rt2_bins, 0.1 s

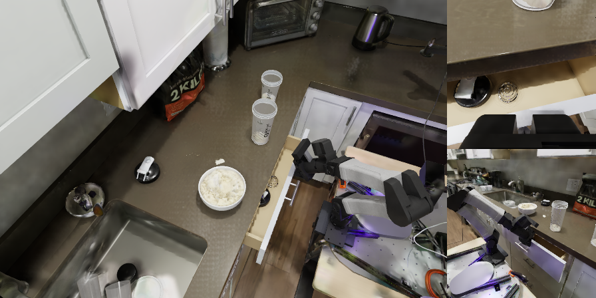R 203 -118 -78, 68 -15 -71, -19 -98 3, 0. Camera 199 600 928, 26 -56 -79, -90 -43 0

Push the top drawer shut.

0 137 127 128 127 122 132 255
